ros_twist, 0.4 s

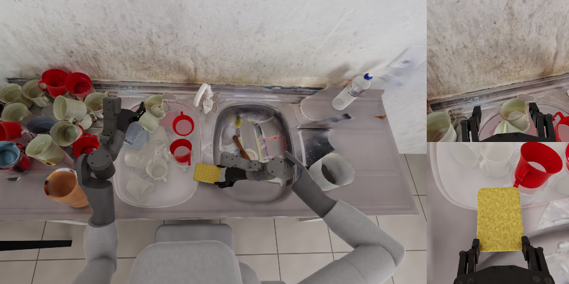R 359 -89 154, 10 70 -71, 99 -16 -1, 60. L 571 226 307, 96 -14 -26, -15 -99 -2, 72. Camera 135 2 1046, 37 -7 -93, -1 -100 8

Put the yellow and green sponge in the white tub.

right_twist: {linear: {x: 0.008, y: -0.106, z: 0.139}, angular: {x: -0.16, y: -0.43, z: 0.32}}
right_gripper: {position: 0.057}
left_twist: {linear: {x: 0.000, y: 0.000, z: 0.000}, angular: {x: 0.00, y: 0.00, z: 0.00}}
left_gripper: {position: 0.072}
